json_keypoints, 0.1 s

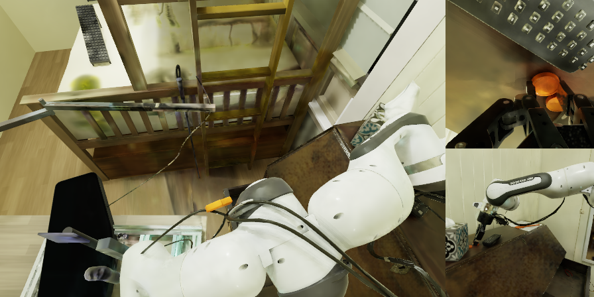R 734 382 273, 14 35 -93, -93 37 0, 30. Camera 154 9 950, 0 56 -83, 100 0 0
{"arm": {"points": [716.7, 340.2, 384.6, 757.0, 372.8, 273.6, 710.5, 391.3, 273.4]}}

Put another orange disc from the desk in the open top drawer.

{"arm": {"points": [701.9, 339.5, 445.8, 727.0, 376.4, 333.9, 708.5, 384.0, 334.1]}}
